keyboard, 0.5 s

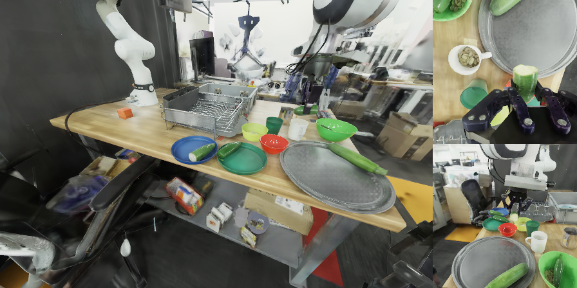R 321 184 516, -1 99 -17, -24 -17 -96, 35. Camera 359, 1 54 84, 100 -2 0

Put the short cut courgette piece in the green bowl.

> d115 f14 w65 i5 e16 l1 x35
